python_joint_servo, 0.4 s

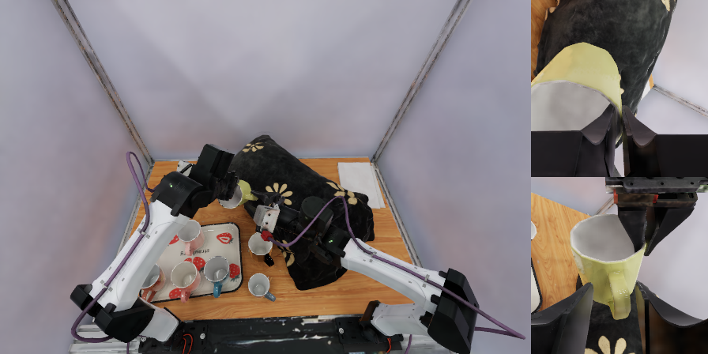R joints 49 78 58 21 -15 -46, 293 54 326, 44 90 1, 62 -32 71, 39. L joints -34 89 109 -67 -21 -98, 348 107 343, 72 -5 -69, 66 -28 70, 6. Camera -66 33 891, 62 -3 -79, -4 -100 1
right.servo_j([0.852, 1.368, 1.019, 0.363, -0.259, -0.808])
right.gripper.move(0.039)
left.servo_j([-0.594, 1.560, 1.908, -1.172, -0.373, -1.705])
left.gripper.move(0.006)

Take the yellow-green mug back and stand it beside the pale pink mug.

right.servo_j([0.827, 1.267, 0.952, 0.293, -0.274, -0.807])
right.gripper.move(0.080)
left.servo_j([-0.595, 1.553, 1.917, -1.177, -0.375, -1.691])
left.gripper.move(0.000)
